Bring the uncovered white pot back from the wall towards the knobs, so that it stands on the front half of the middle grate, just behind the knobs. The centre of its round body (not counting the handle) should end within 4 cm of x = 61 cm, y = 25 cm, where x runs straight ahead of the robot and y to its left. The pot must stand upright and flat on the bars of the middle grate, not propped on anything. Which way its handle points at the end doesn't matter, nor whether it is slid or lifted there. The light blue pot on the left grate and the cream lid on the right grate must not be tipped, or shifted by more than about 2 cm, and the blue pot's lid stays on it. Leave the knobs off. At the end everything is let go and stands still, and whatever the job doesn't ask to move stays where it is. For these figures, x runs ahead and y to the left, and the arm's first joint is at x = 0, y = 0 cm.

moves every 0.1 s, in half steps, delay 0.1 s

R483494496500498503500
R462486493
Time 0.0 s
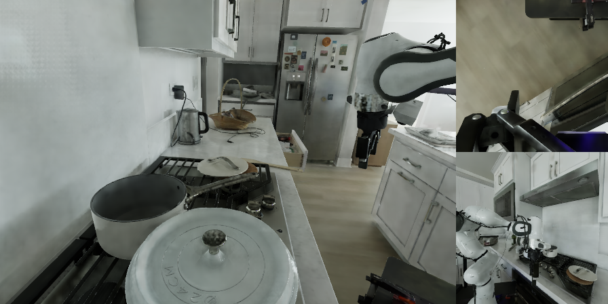C521 R610568409521597508433520428087e658488302

R426476486501494506500
R394464481501494508500
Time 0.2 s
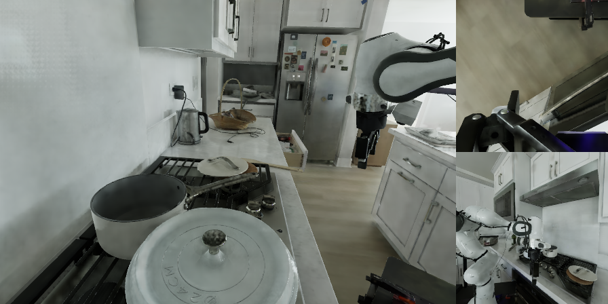C521 R608568408521597508434520427087e658488302

R361456477500492513500
R341452474501492514500
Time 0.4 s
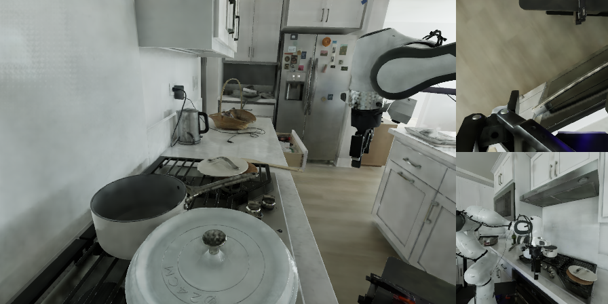C521 R598565406517598510436519425087e657487303

R329454472499492514500
R324456473499492514500
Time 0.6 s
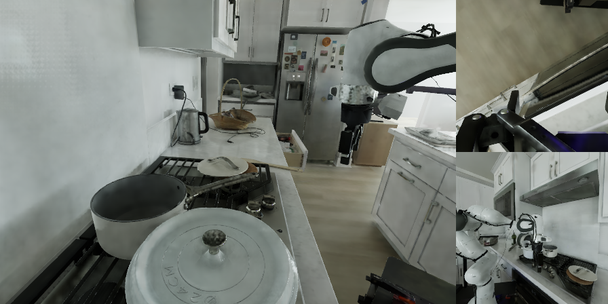C521 R589563404514598511438517424087e656487305

R320462474499492514500
R317466478499492514500
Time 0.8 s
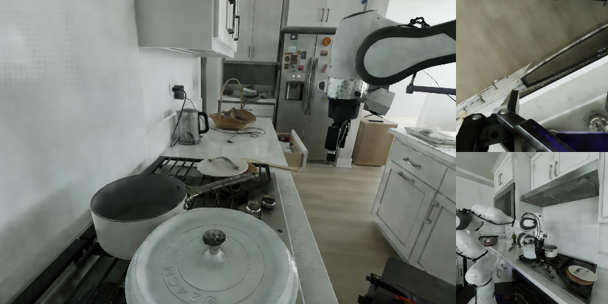C521 R574559400509599511440515421087e653485309

R314470478499492514500
R313472479497492516500
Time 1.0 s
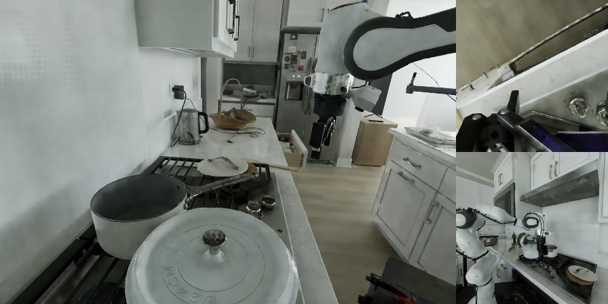C521 R561557398506599512442513419087e649484312

R312474478497492516500
R312476478497492516500
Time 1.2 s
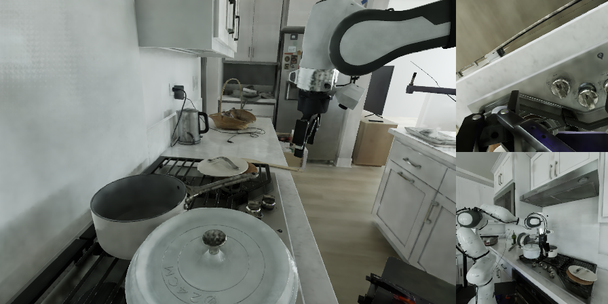C521 R548555395501599512445511418087e644483316

R309478478497492516500
R307480477497492516500
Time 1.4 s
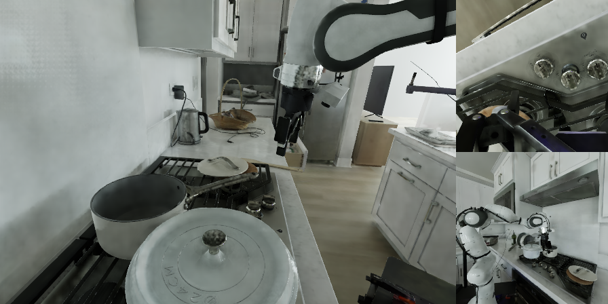C521 R535554393497599513447509416087e639483320

R306484476497492516500
R306486476497492516500
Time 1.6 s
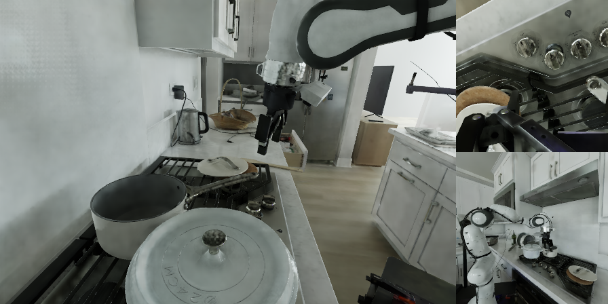C521 R522553390493599513449508414087e632483324

R304490475497492516500
R304492475497492516500
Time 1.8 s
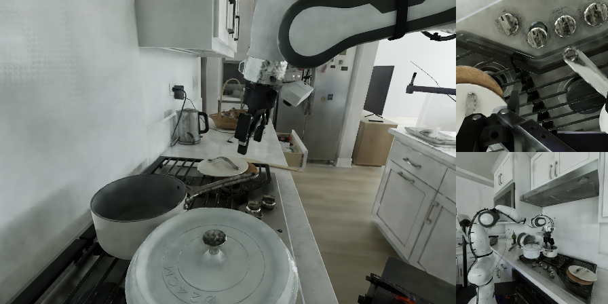C521 R512552388490599513451506413087e627483327

R303498476499492514500
R303502479499492514500
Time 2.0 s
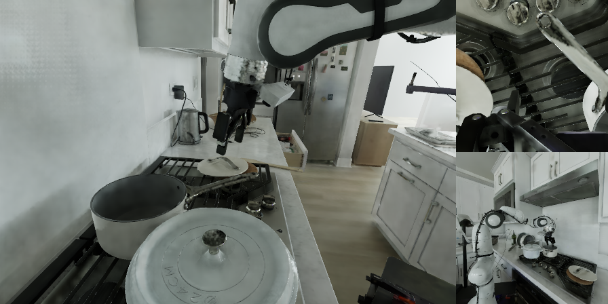C521 R499552385485598512454504412087e620485331

R316508485501494514500
R331512489503494513500
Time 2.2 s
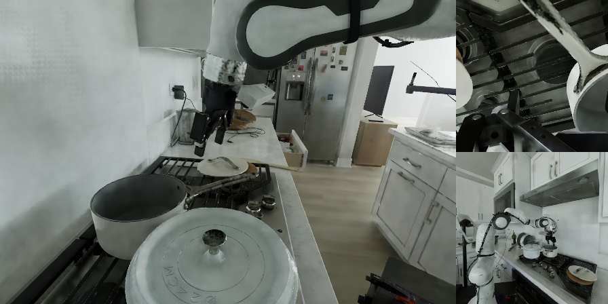C521 R486552382481598511456502410087e612488335

R362514496502496510500
R388514499501498508500
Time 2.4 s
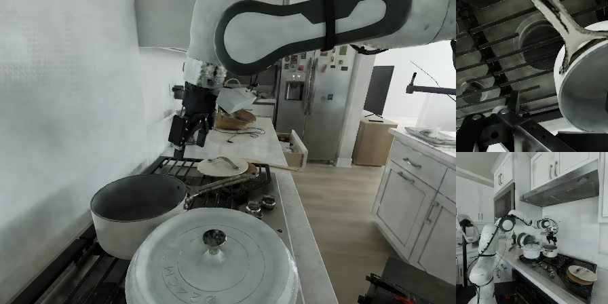C521 R475554380478597511458501409087e605491338

R425506506501500506500
R453498511
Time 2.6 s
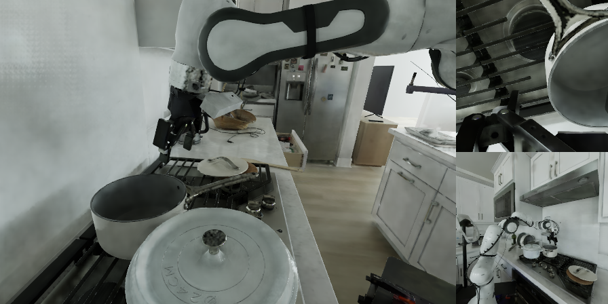C521 R467556379476597510460499408087e599495340

R473492511
R484490510
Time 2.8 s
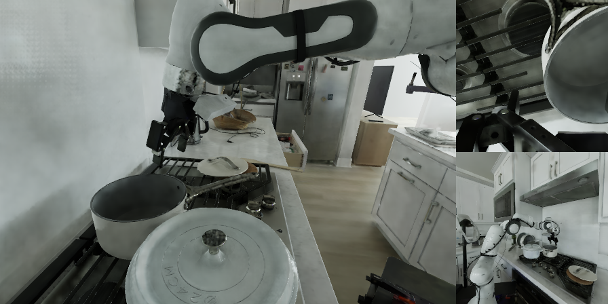C521 R465556380476597509460499408087e597496341

R489490507
R492492506
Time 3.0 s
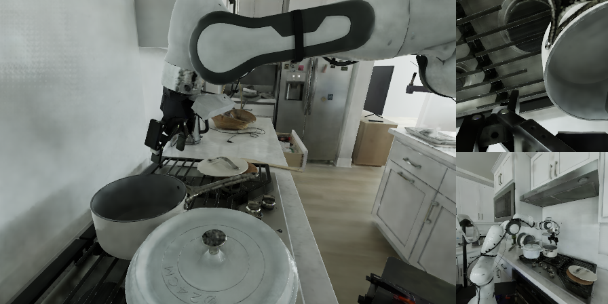C521 R464556380475596510460499408087e597496341

R495496503
hold
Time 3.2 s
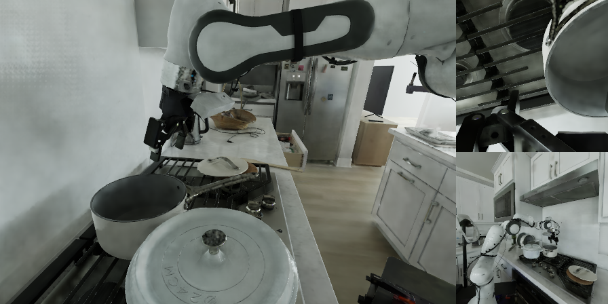C521 R464555380475596511459499409087e597496341

hold
hold
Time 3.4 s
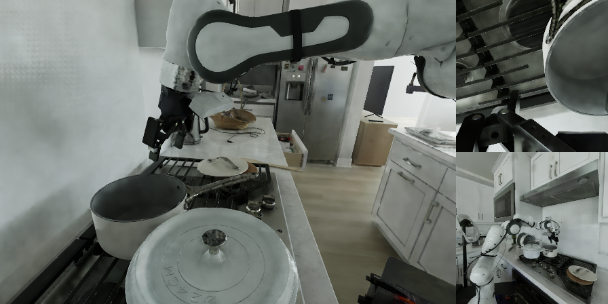C521 R463555381475596511459500409087e596497341

hold
hold
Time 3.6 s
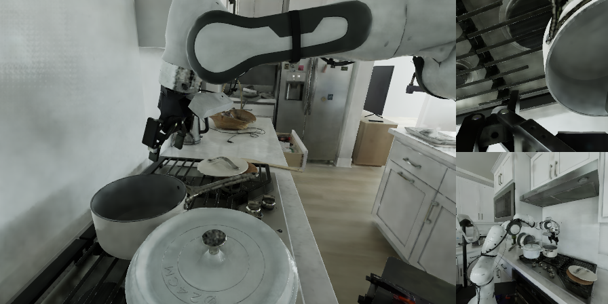C521 R463555381475596511459500409087e596497342

hold
hold
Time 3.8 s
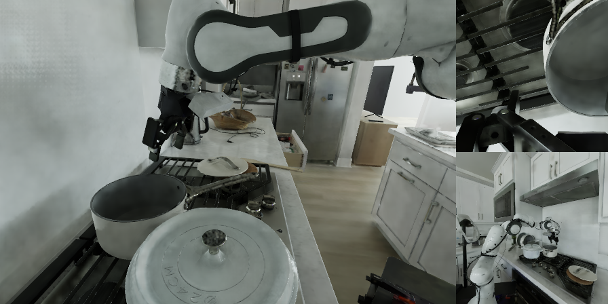C521 R463555381475596511459500409087e596497342

hold
R506516502500500500467
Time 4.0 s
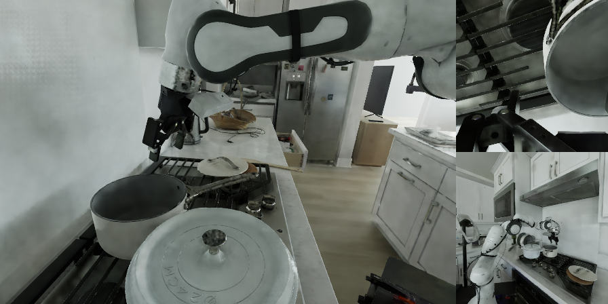C521 R463555381475596511459500409087e596497342

R511530506500498497467
R512558510498498496470
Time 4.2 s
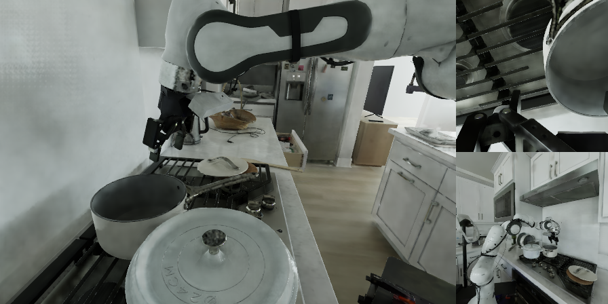C521 R463556381476596511459500409074e596497342

R514578514497498495479
R511568514498498496489
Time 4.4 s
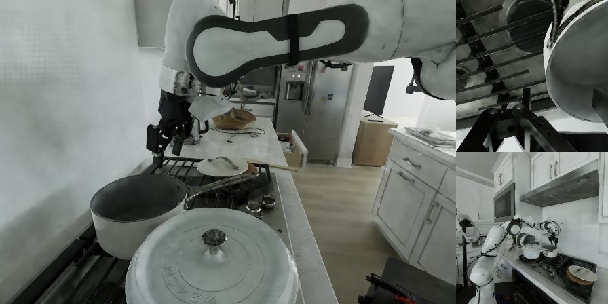C521 R464559381477597510459500409060e595497342

R506564515
R500554513500496500500
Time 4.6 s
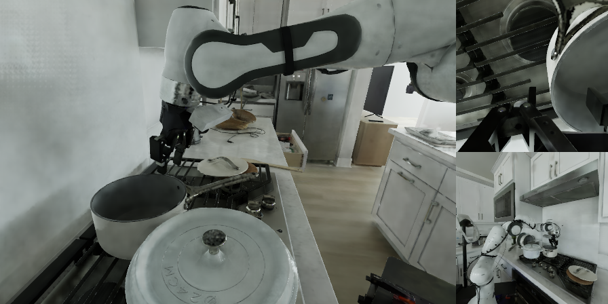C521 R465564381480598509458500409053e594498343

R500548513
R500544513
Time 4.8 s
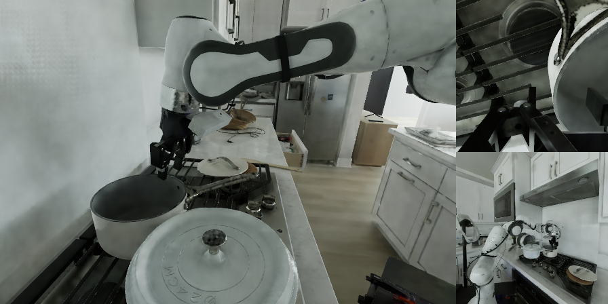C521 R465568382481598508458500409053e593499344

R500534513502494501500
R501530511502494501500
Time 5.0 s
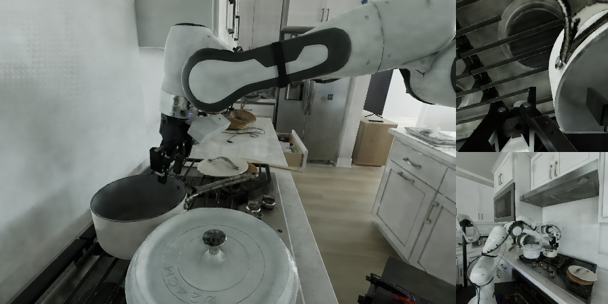C521 R464571382481598508458500409053e593500344

R500524510502494501500
R498524512502494504500
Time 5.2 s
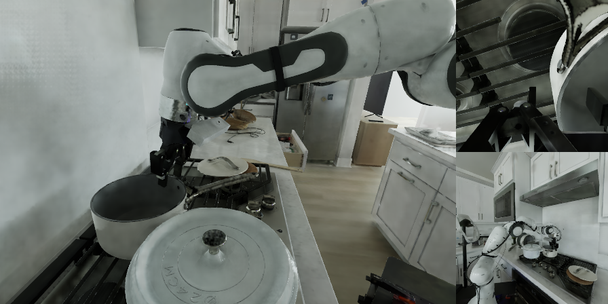C521 R464573382482598508458500409053e592500344

R498524512502494504500
R498524512502494504500
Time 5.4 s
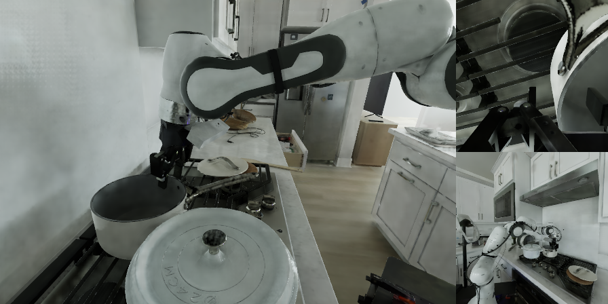C521 R464574382482598508458499409053e592501345

R500522510503494503500
R501518511503494503500
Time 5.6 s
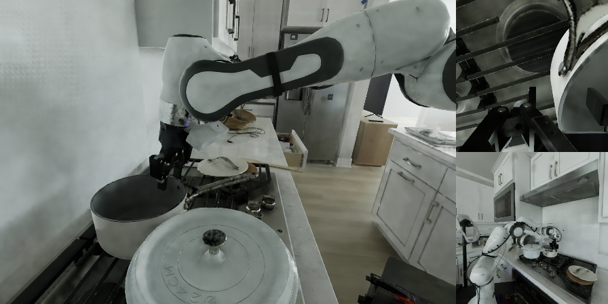C521 R464576382482598507459500409053e591501345

R501512511502494504500
R501508508502494504500
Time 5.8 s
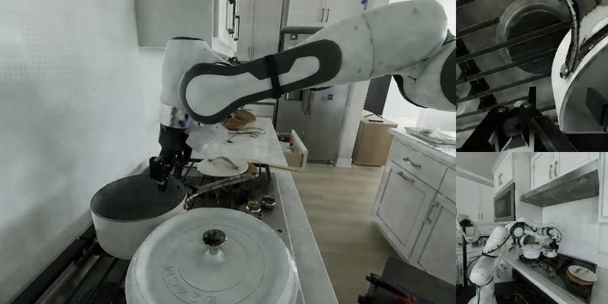C521 R464576382483598508459500409053e591501345

R501506508502494504500
R501504508502494504500
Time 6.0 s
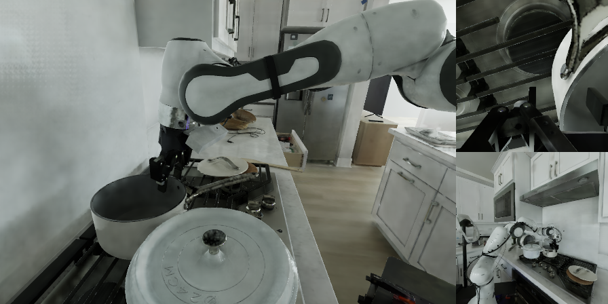C521 R464576382483598508459500409053e591501345

R501504508502494504500
R504506508
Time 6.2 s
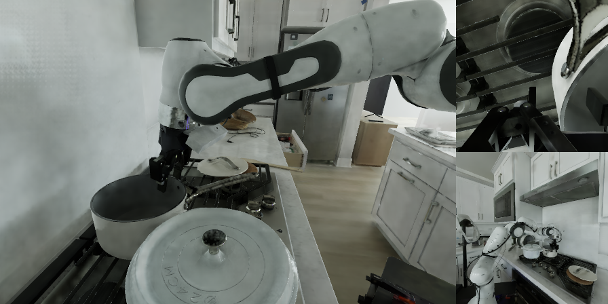C521 R463577383482598508460500408053e591501345

R505504504
R506502499
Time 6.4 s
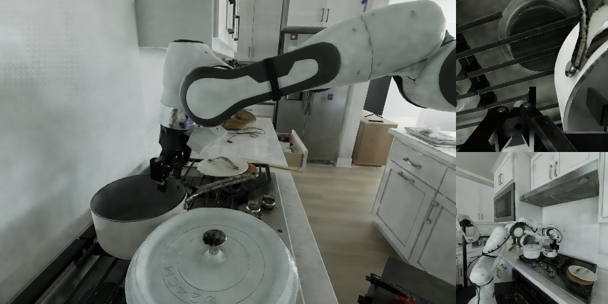C521 R463578384481598508461500408053e591501345

R505496497
R505494494
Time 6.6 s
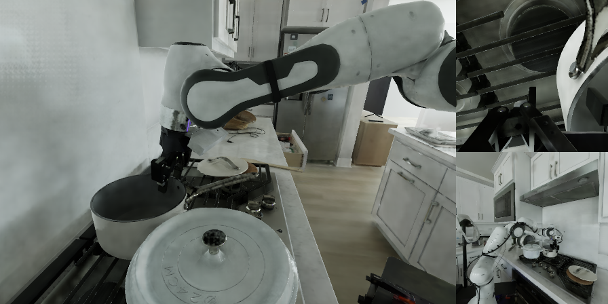C521 R463578384481598508461500408053e591501345

R507494495
R505494494
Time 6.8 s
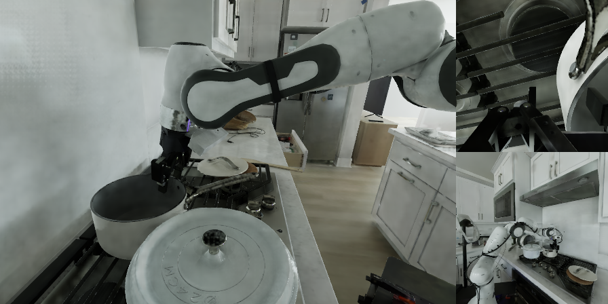C521 R463578384481598508461500408053e591501345

R504496495
hold
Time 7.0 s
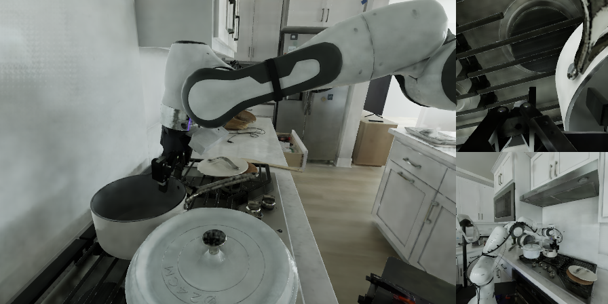C521 R464577383481598508461500408053e592501345

hold
hold
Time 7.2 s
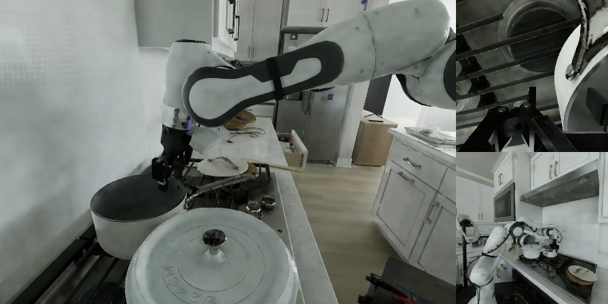C521 R464577383481598508461500408053e592500345

hold
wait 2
R497500500500500500460
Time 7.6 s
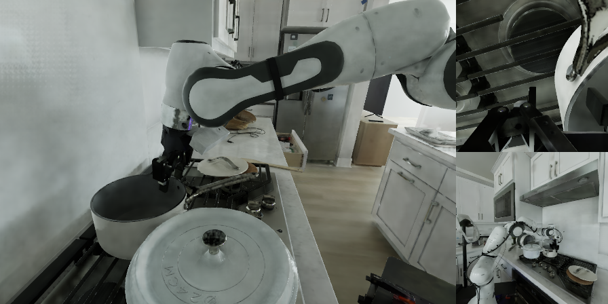C521 R464577383481598508461500408053e592500345

R497500500500500500460
R497500500500500500460
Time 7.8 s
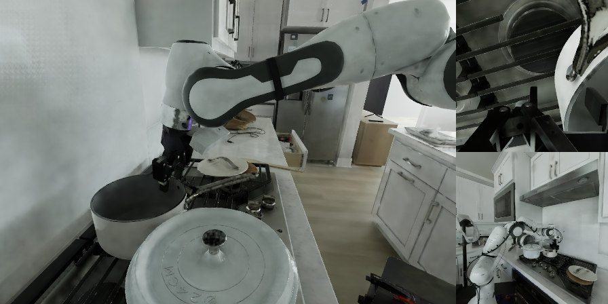C521 R464577383481598508461500408046e592500345

R497500500500500500460
R497500500500500500468
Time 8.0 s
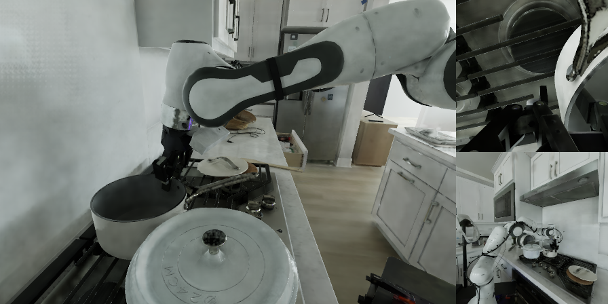C521 R464577383481598508461500408027e592500345

R497500500500500500477
R499500502500500500487
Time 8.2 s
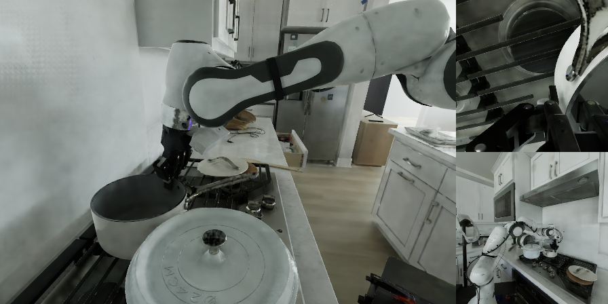C521 R464577383481598508461500408010e592500345

R499500502500500500493
R499500502500500500493
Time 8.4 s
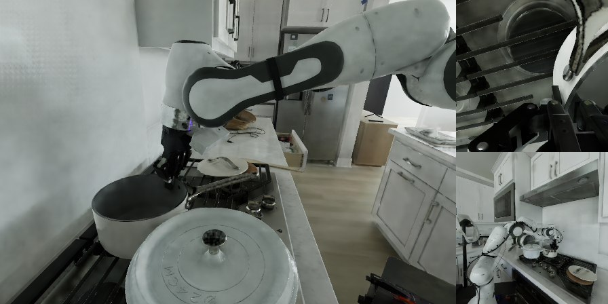C521 R464577383481598508461500408007e592500345

R499500502500500500493
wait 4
R500492503
R502486504
R511480512
R520476516
R535476526
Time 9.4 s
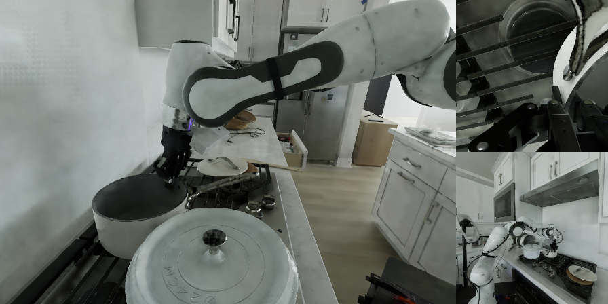C521 R464577384481598508461500408007e592500345

R550474533
R565474537
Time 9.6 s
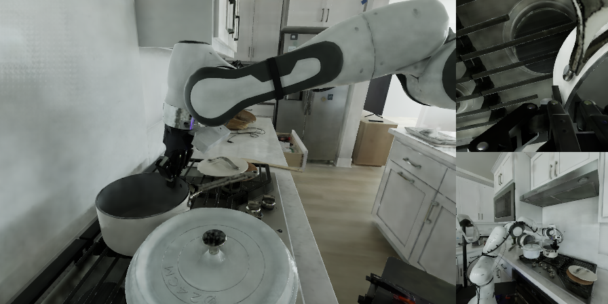C521 R466577387481598508461500408007e593500346

R578474537
R585474538
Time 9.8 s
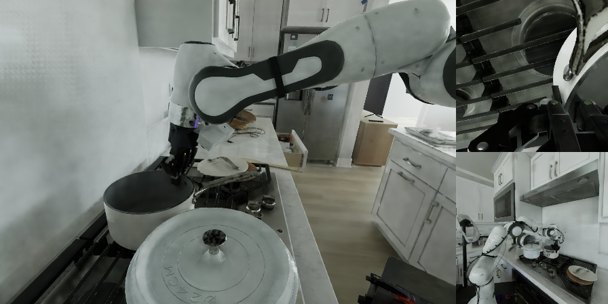C521 R470577390482598507461500408007e595499346

R588474538
R586474534
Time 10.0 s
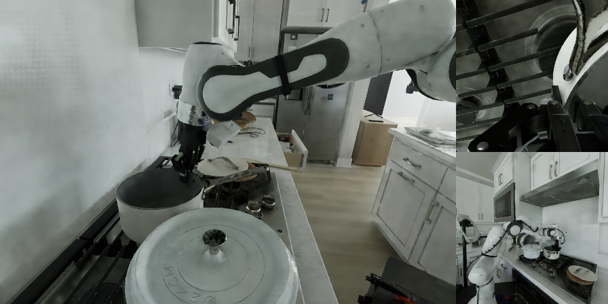C521 R475577394483598507461500408007e598497346

R584474533
R581474530
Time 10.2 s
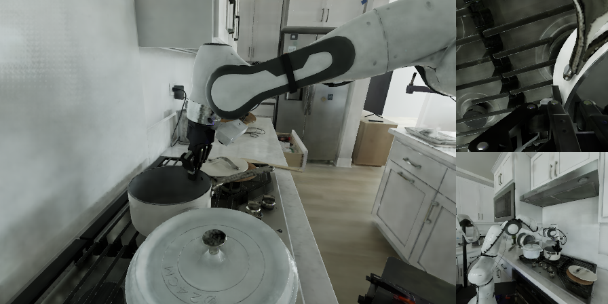C521 R479577397482598507461500408007e600496346

R577476526
R565478519
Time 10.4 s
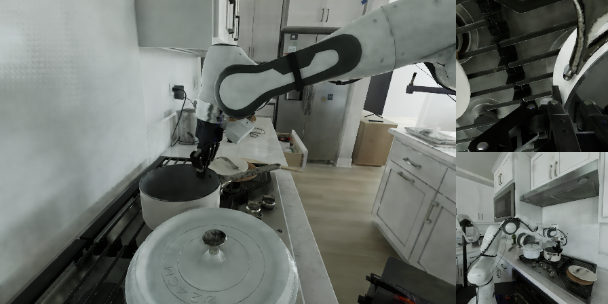C521 R484577400483598507461500408007e603494346

R555480514
R542486506
